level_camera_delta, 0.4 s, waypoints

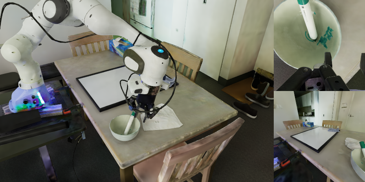R 17 664 791, -19 98 10, 85 21 -47, 43. Camera 822, 0 55 84, 100 0 0

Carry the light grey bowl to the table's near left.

R481597510500498499501
